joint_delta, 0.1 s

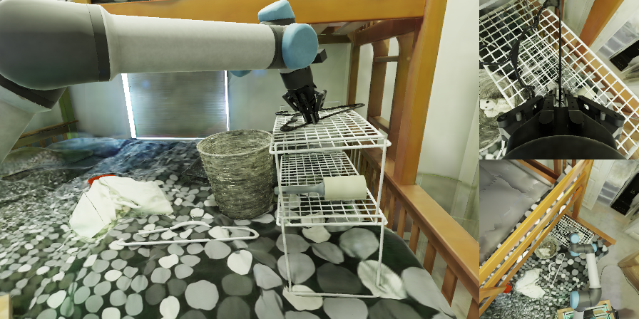R joints -186 -49 51 -118 -89 -11, 879 44 380, 46 -4 -89, 7 -99 8, 16. Camera 250 -473 532, 56 76 -32, 80 -60 -3

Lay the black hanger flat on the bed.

R500501498501500500484
